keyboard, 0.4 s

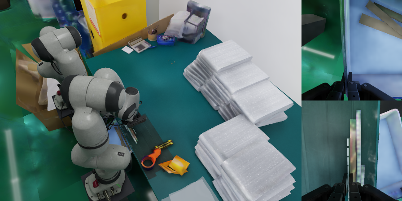R -134 1164 653, -10 99 -5, -87 -11 -48, 7. L -349 1244 645, -19 96 -22, 76 0 -65, 6. Camera 1190, 0 81 59, 100 0 0

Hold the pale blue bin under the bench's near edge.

R> a2 r1 x7 L> x6
